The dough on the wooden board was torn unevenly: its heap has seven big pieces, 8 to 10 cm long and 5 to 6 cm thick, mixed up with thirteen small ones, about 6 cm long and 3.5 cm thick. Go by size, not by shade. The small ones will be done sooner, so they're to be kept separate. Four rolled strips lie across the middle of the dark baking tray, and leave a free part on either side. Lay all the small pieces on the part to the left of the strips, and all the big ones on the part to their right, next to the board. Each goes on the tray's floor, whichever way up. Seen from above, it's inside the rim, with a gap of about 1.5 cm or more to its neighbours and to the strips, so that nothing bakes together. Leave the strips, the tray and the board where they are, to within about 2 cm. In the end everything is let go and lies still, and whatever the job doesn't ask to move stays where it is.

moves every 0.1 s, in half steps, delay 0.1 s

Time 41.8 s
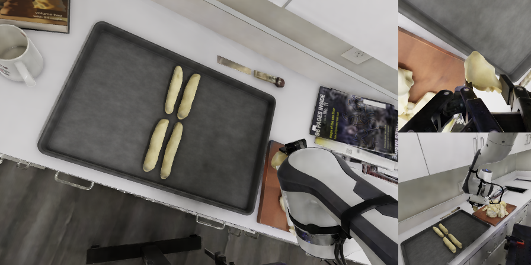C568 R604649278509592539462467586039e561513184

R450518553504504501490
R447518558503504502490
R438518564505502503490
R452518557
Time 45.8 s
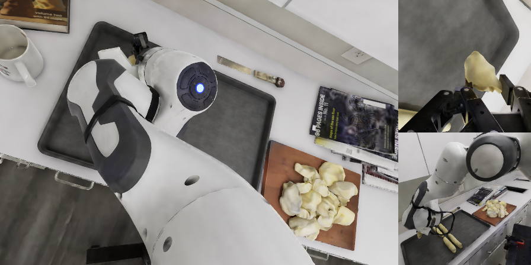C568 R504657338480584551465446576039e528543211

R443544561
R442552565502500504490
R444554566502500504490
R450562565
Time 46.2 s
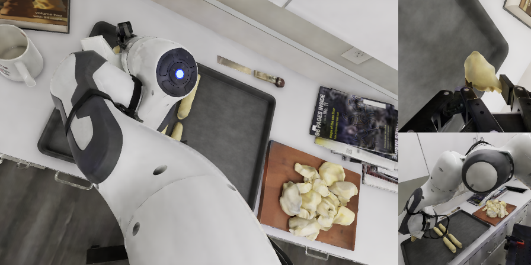C568 R496659344478583551465444575039e524551214

R457566561
R468566556502502504490
R477556545
R483552539
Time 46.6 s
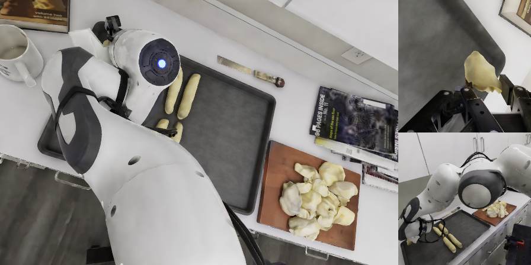C568 R491665349477583551465444575039e521560217

R488548536
R491544532
R492544531
R492542526
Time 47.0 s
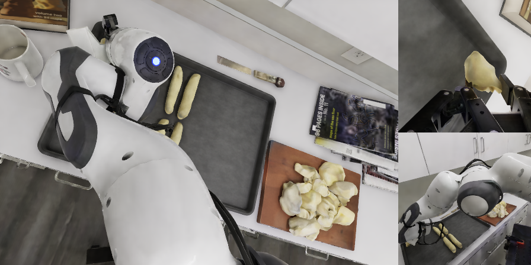C568 R490668352477582552465443575039e521565219

R493542524
R494542523
R496540521
R495536518
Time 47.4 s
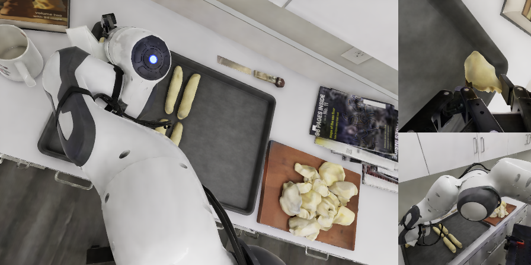C568 R489670354477582552465443575039e521569220

R497532515
R498528513
R499526512
R499526509499502502515
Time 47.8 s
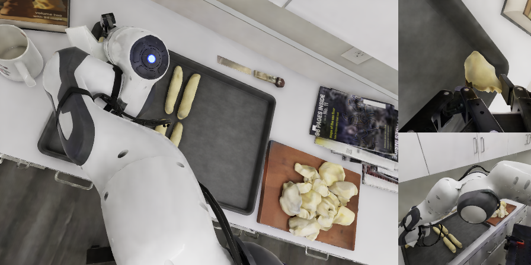C568 R488671355477582552465443574039e520571220

R500526507499502502515
R500524507499502502515
R500516507501502503508
R501508506
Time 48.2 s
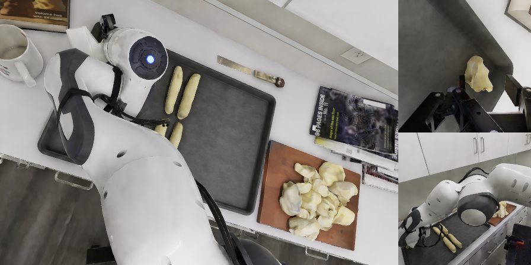C568 R488674355477582552466443575054e520573220

R502500504
R501496503
R498494499
R497496498
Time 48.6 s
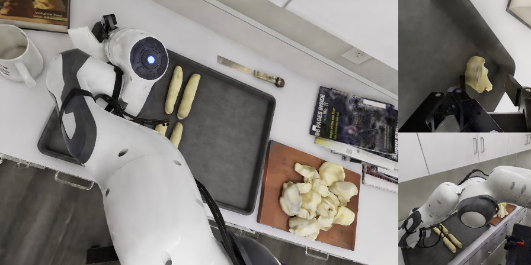C568 R489675356477582552467443575054e521575221

R496500495
R496500495
R498498496
R501498496
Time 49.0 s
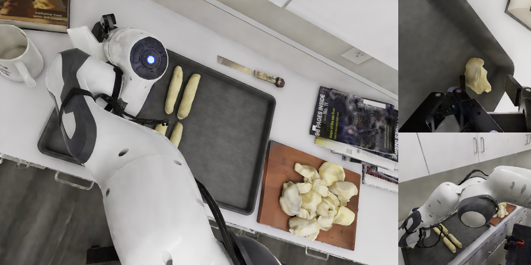C568 R488675356476582552467443575054e521575221

R502498497
R502498497
R502498497
R501496498
R501496498
R501496498
R502498497
hold
R502500497
R502500497
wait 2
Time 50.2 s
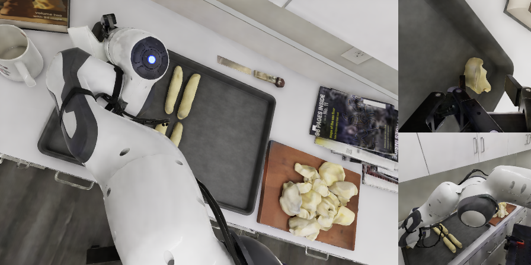C568 R488674356476582552467443575054e521575221

hold
hold
hold
hold
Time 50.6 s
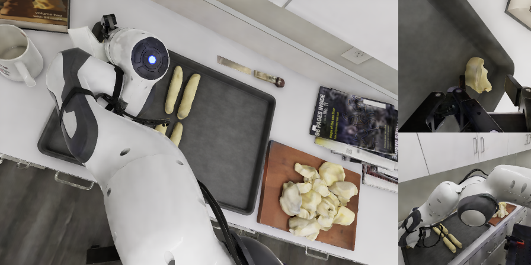C568 R489674356476582552467443575054e521574221

hold
R503488492
R506476484
R515454467
R522434452498498499500
R542434437496496495511
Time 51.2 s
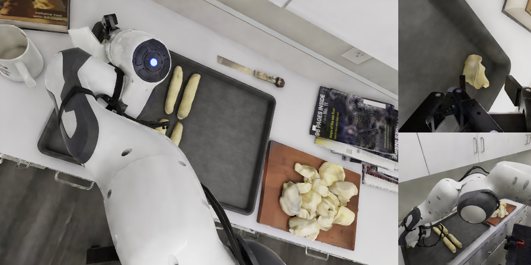C568 R490670354476581553467442574054e522568219

R556442427493492493511
R569452418491490492508
R555470436493494493500
R561480437493492493500
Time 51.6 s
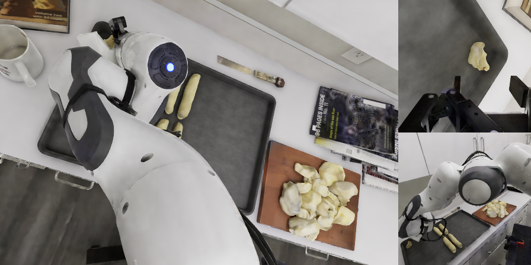C568 R497662345477583551462445574064e524554216

R565488438494490491500
R575490434493488488500
R565490449494492491500
R568488449494490491500
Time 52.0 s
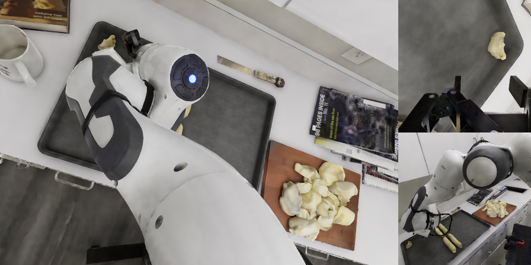C568 R507661337479586547455449573064e529545213

R569488447494488491500
R576490443494486491500
R564492454494490494500
R567490453496490492500
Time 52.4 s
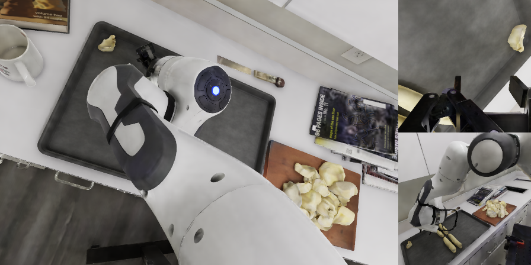C568 R516661329481588543448453572064e534539210

R570490453494488491500
R576490447492486490500
R564490458493490493500
R566490455493488493500
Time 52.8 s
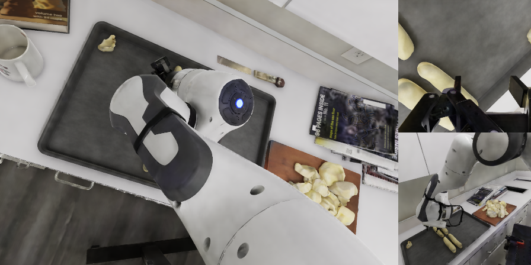C568 R526660322483590541442457570064e538533208

R568490452491486492500
R576490447491484492500
R564490458492488494500
R568488456492488494500
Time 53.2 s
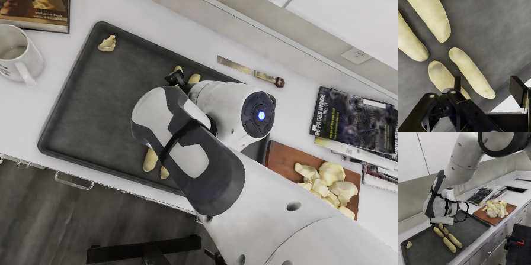C568 R536660314485591537436462567064e542529204

R570488453490486493500
R578490448488484492500
R565490459490488493500
R571488458492488494500
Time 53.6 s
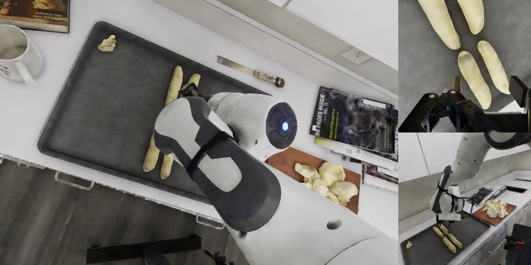C568 R545659307486593533430467563064e546525201

R573488455490486493500
R582490449490484493500
R570490460492488494500
R573488459492488494500
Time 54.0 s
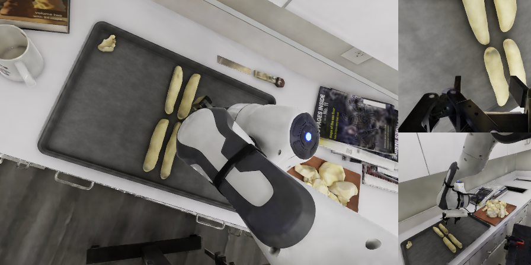C568 R554659300487595529425471559064e549522198

R575488456490488493500
R583488452489486491500
R570488463492488494500
R572486461492488494500
